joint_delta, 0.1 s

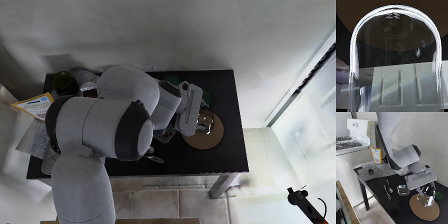R joints -1 32 -19 -122 -71 128 9, 474 -304 142, -19 -83 -52, 98 -21 -2, 73. Camera 13 -170 1126, 44 0 -90, 0 -100 0

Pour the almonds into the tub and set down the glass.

R504541496524465513533490
